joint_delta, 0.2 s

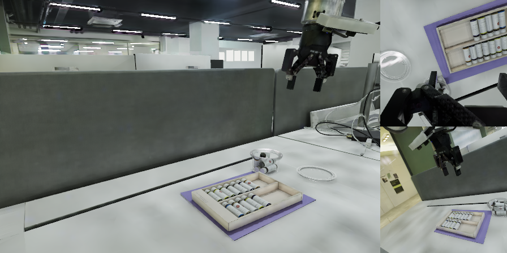R joints -9 -6 -8 -133 8 131 1, 500 -129 337, 11 7 -99, 39 91 11, 75. Camera 143 496 390, 80 -55 -23, -57 -82 -2

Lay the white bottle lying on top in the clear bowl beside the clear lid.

R488592484567572511511492
